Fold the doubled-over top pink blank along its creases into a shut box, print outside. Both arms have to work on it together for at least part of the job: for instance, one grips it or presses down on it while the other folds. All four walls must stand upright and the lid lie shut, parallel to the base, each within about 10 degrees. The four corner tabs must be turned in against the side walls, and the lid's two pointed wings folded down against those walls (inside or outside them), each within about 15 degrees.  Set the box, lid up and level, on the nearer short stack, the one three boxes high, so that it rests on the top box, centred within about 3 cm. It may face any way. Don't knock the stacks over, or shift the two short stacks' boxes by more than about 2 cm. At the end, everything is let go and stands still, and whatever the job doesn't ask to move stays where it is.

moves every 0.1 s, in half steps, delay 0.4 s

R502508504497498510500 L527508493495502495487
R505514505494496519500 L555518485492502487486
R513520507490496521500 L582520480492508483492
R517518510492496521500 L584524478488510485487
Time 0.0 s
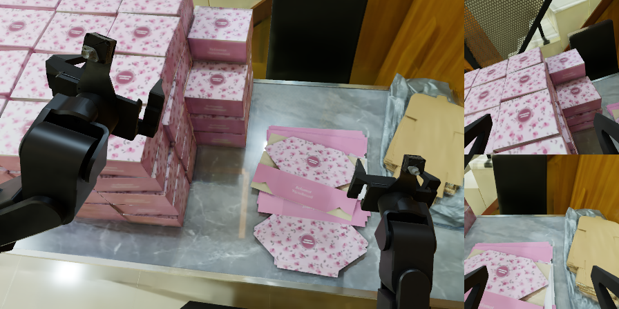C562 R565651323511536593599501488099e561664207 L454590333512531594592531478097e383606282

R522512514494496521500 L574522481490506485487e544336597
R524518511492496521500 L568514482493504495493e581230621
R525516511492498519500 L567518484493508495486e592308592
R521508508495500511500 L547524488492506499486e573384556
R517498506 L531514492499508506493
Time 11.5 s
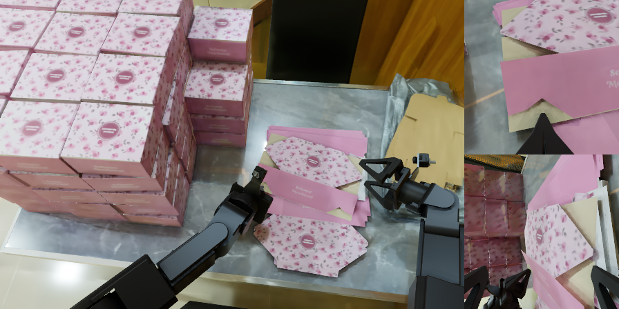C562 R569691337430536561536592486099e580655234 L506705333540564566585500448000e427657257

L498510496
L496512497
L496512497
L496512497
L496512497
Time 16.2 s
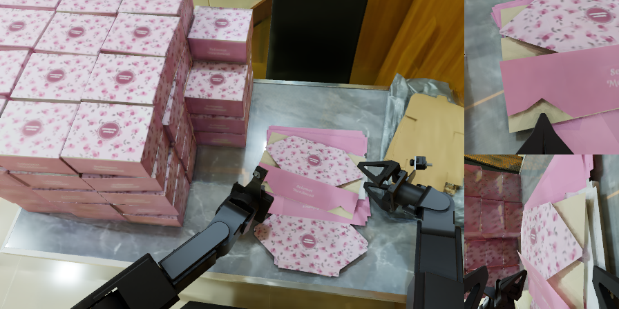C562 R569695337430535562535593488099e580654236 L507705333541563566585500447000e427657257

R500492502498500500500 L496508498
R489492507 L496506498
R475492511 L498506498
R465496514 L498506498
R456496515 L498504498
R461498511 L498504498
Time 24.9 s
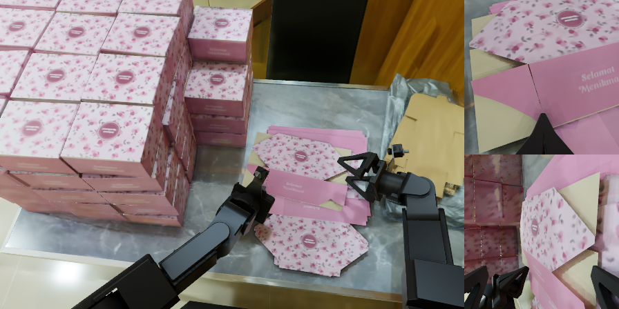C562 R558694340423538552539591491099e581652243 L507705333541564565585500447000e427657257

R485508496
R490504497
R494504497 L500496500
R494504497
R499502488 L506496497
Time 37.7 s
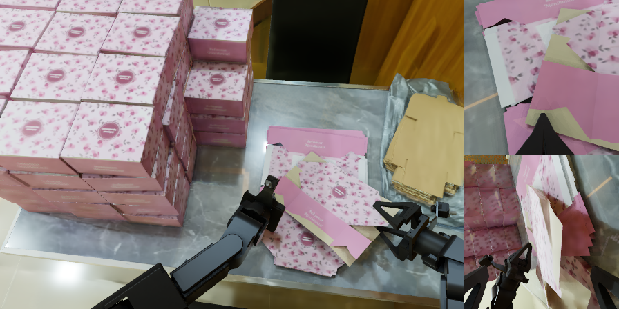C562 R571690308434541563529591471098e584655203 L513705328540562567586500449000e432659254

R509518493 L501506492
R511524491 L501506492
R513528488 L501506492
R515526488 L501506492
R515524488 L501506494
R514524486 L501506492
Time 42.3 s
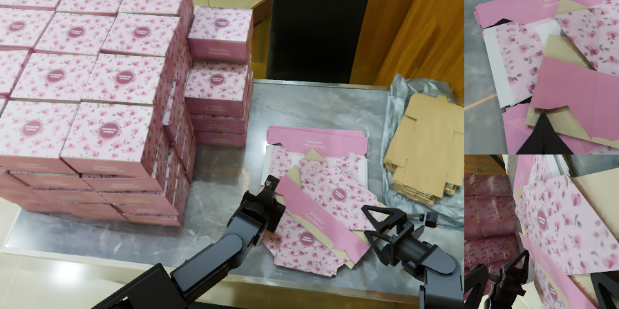C562 R565693308443541571527591469098e577658199 L513705328540562567586500448000e432659254

R496500502 L499506494
R496500502 L499504494
R496500502 L499504494
R496500502 L499504494
R496500502 L499506494
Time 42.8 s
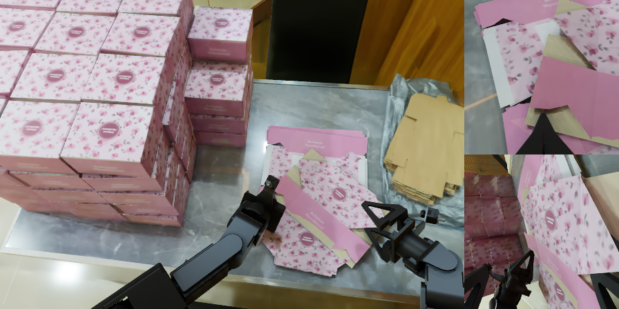C562 R565690309443541571528591471098e577658199 L513705328540562567586500448000e432659254

L499506494
L499506494
L499504494
L499504494
R507508509496490498486 L499504494
R514518518490482497486 L499504494
R536524528492490497472 L499506494
R547530523496500497481 L499504494
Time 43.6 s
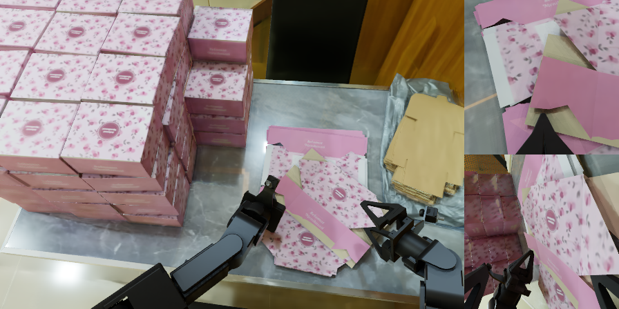C562 R564690309442541571529591471098e578658201 L513705328540562567586500448000e432659254

R529530505496502500491 L499504494
R517530494494502503485 L499504494
R515524490496502500485 L499506494
R515524492498502500475 L499506494
R515524492498500500485 L499504494
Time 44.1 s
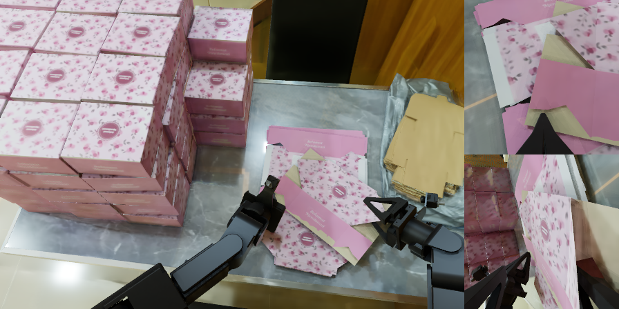C562 R568693314437543565532590471064e582657208 L513705328540562567586500448000e432659254

R515520492496502500492 L499504494
R515516492498502500484 L499504494
R513516494500502500484 L499504494
R515520492496502500492 L499504494
R515520492496502500485 L499506494
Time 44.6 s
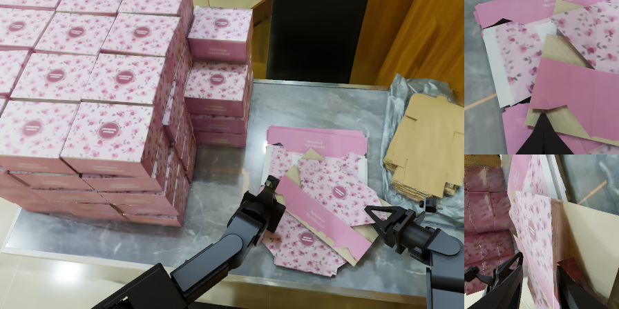C562 R569697313437544564532590470032e582657208 L513705328540562567586500448000e432659254

R515516494498502500484 L499504494
R515516494498502500495 L499504494
R511512495 L499504494
R511510495 L499506494
R511506495 L497506494
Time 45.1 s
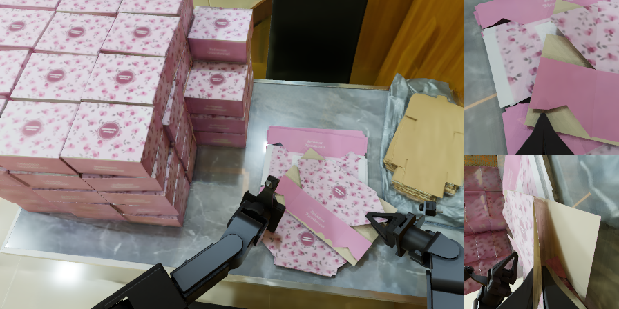C562 R570700312437544564533590471002e583657208 L514705328540562567586500448000e432659254

R511506495 L498504496
R511506495 L498504496
R511506495 L498504496
R509504495 L498504496
R510502497 L498504496
R506502497 L498504496
R504502498 L496504497
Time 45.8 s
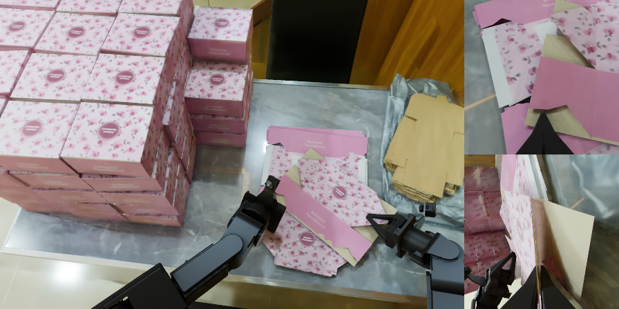C562 R570701312437544564532590470002e583657209 L514705328541562567585500448000e432659254

L496504498
L498504498
L498502498
L498504498
L498502498
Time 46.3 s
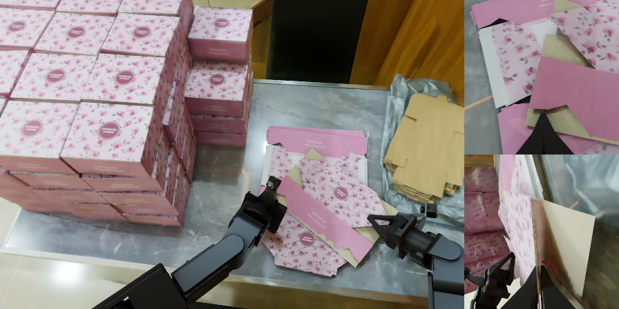C562 R571701311437544563532590470002e583656208 L514705327541562567585500448000e432659254

L498502498
L500502498
L500502496
hold
R500494500 L500504498
R500490498 L502506500
R498480496 L500506500
R495472495 L498506500
R491466491 L496506500
R488466485 L496506500
R483468480 L498506500
R479470476 L498506500
R473474473 L496506502
R470476471 L496504502
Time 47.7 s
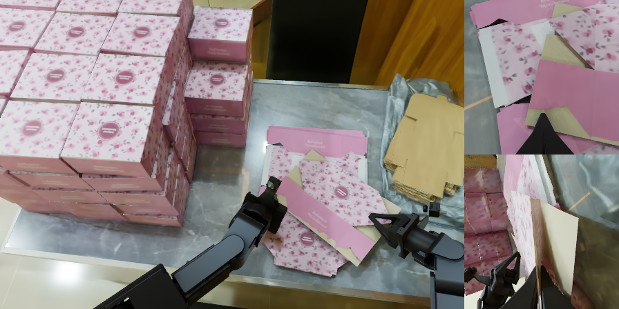C562 R570696311438544564532590469002e583656205 L515705327541562567585499448000e432659254

R468478472 L496504502
R469480476 L496504502
R476486483 L494504503
R476492485 L494504503
R476494485 L494504503
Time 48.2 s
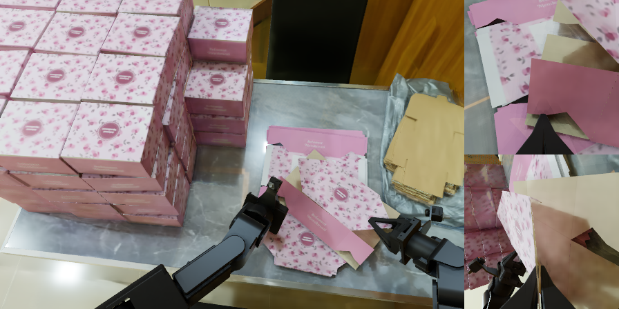C562 R567691306438545564533589469002e582656200 L515705327542562566585499448000e433659254

R474496483 L494506503
R478498488 L494504503
R478498488 L494506503
R476498487 L494506503
R476498485 L494506503
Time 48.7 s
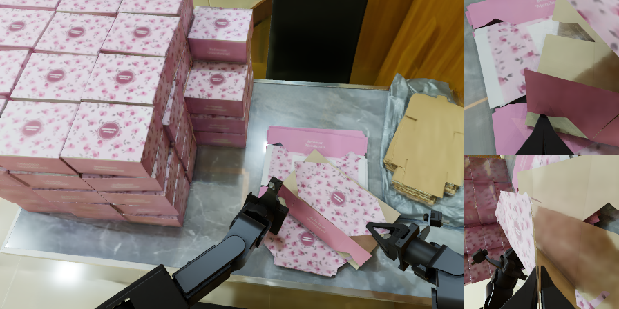C562 R564689302438545564533589469002e581656196 L516705326542562566585499447000e433659254

R478500488 L494504503
R479500490 L494504503
R481500492 L494504503
R483500494 L494504503
R483502496 L494506503
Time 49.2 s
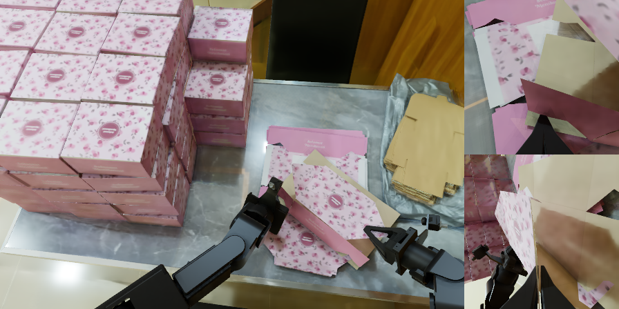C562 R563688301438545564533589470002e581656193 L516705326542562566585499447000e433659254

R483502496 L494504503
R485502496 L494504503
R488502497 L494504503
R490502499 L494504503
R492502499 L496504502
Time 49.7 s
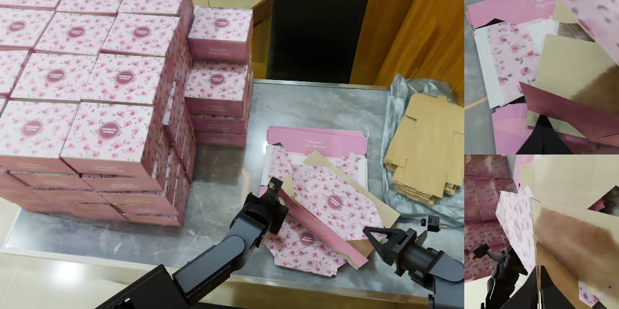C562 R562688300438544565532590470002e580656193 L516705326542562566585499447000e433659254

R494500499 L494506503
R496500500 L496504502
L496504502
R496502498 L496504502
L494490497
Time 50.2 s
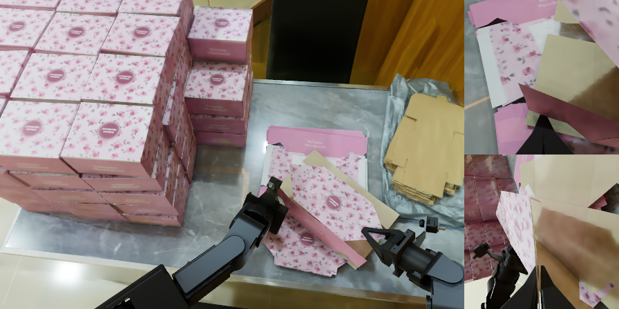C562 R562688300438544565532590470002e579656192 L515705327541562567585499448000e432659253

L489476491
R500500500 L486468484504508498500
R508500501 L486460482509516493500
R512498499 L488458485513516490500
R515496494500498498499 L495454491515516488500
R519496488500494498499 L507458477516524484500
R524498485500494498499 L509460473518530484500
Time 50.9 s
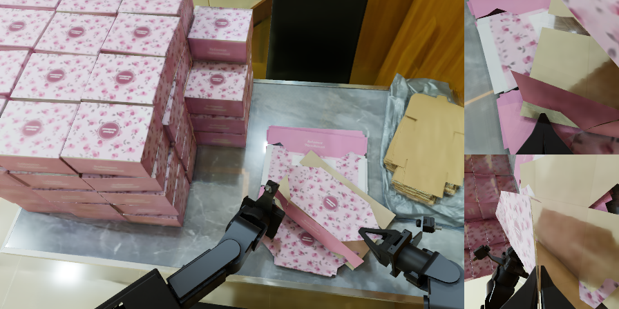C562 R560688300437544564532590470002e579656192 L511705321544564563582499443000e427659251

R527500489 L502470486513518490500
R525500491500498498499 L503474496511514491500
R523498491500496500499 L517468494512518486500
R529500489 L513474490513520488500
R531502488498498498499 L502478496513518490500
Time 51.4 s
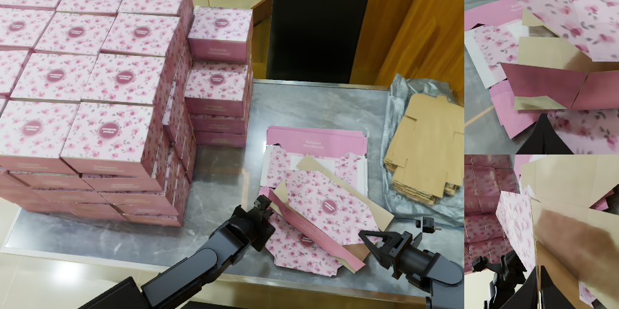C562 R560688298434544561534590472002e580656192 L509703315558555559572499430000e417657249

R527500491 L501478506509510495500
R528500495500500498499 L505480509509506495500
R525500493500498498499 L513474507511508493500
R527502491 L512478501509510495500
R529500492 L507478507507508495500
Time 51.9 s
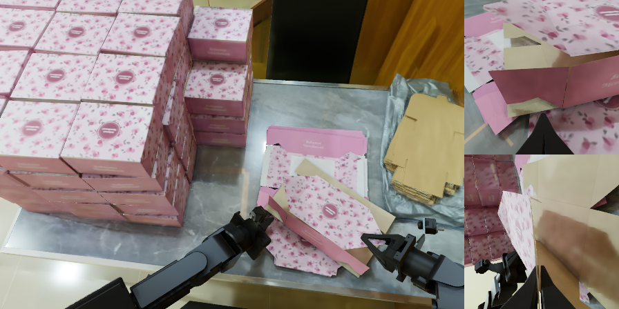C562 R561687296431543558534590473002e582655191 L511702310570547554562498421000e413656249

R525502493498500500499 L505478511508506497500
R526502495 L508480513508502497500
R526502497 L508478513506502497500
R524500499 L508476515506502497500
R524498499 L508474517508502497500
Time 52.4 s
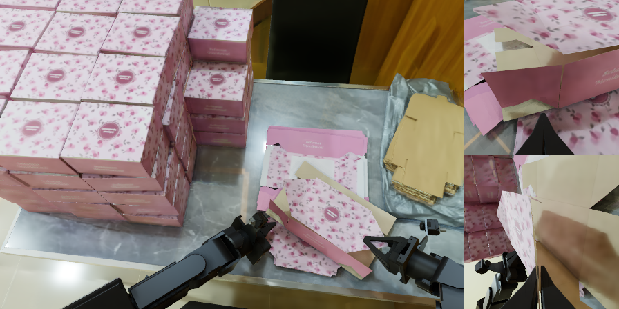C562 R561687294429543556535590475002e583654191 L513701307574544551558498418000e412655250

R524498499 L508474517508502497500
R522498499 L508474517506502497500
R518500500 L508474517506500497500
R508500501 L508478515506500497500
R504500502 L507480511506502497500
L505484509
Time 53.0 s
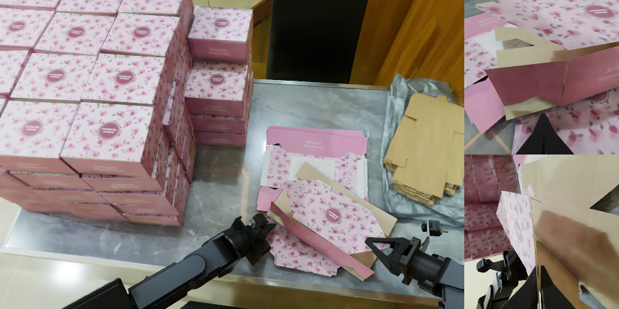C562 R564688294430544556535590474002e584653191 L513702307574544551557498418000e412655250

L502490504
hold
hold
hold
hold
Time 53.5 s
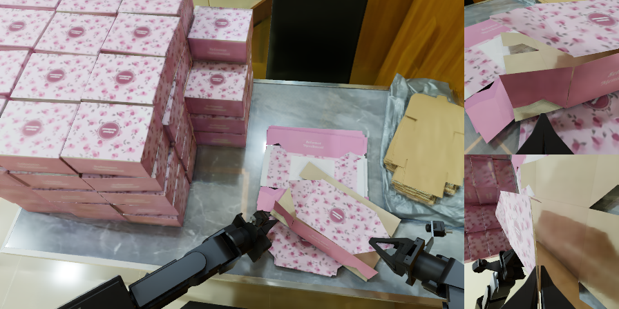C562 R565688294430544556535590474002e584653191 L514699308575542551557499418000e412655251

L508500515
L517500528
L527500539
L530506535
L539506522
L538508518
L539510507
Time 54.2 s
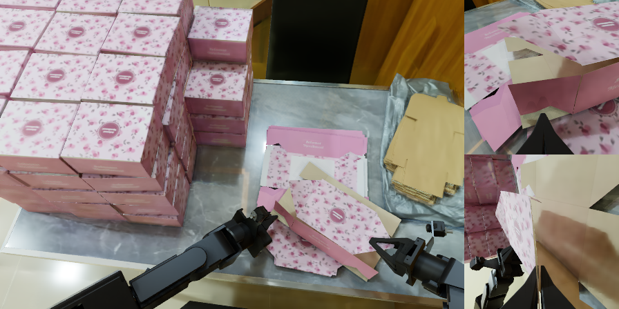C562 R565688294430544556535590474002e585653191 L515698313575542552557502418000e414655254

L540508501
L536508494
L529506492
L520506496
L514506496
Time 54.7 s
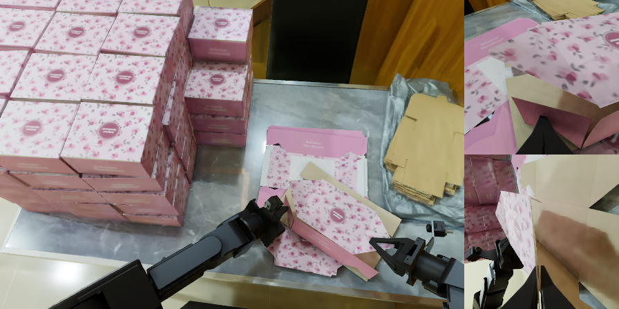C562 R565688294430544556535590474002e585653191 L523698316575541551556501417000e421655258

L486504500
L462502503
L442488501
L424478501
L445478498
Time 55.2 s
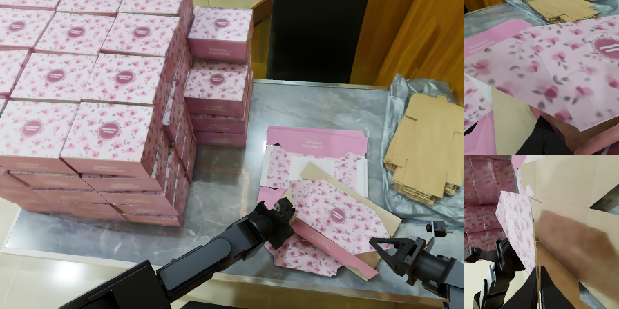C562 R565688294430544556535590474002e585653191 L527698315575541551556500417000e422656258

L478456488
L492434487494500497500
L516416502499500492500
L525428521501500494500
L524466529
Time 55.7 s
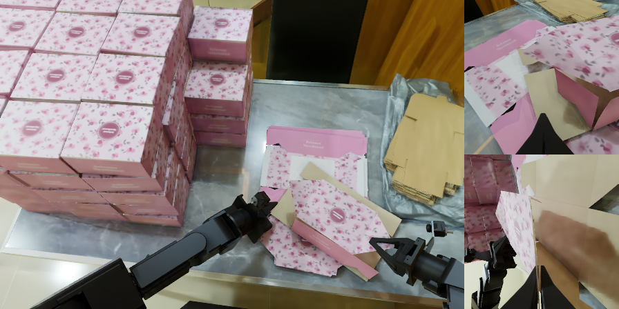C562 R565688294430544556535590474002e585653191 L513694318573544552557503418000e413652258

L522478534
L525492521
L520508514
L514510514
L514506514
